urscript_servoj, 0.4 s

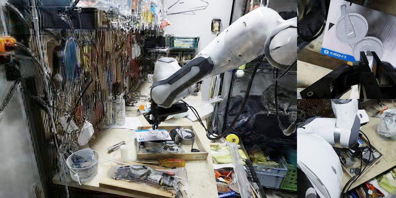R joints -9 28 -4 -100 -4 144 18, 710 -161 81, 23 -13 -97, 46 89 -1, 12. Camera 217 524 527, 58 -74 -34, -79 -62 1
servoj([-0.1499, 0.4927, -0.0668, -1.7446, -0.0779, 2.5138, 0.3174])
rq_move(222)

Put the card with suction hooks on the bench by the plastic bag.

servoj([-0.1603, 0.4338, -0.0724, -1.7618, -0.0719, 2.4664, 0.3078])
rq_move(255)
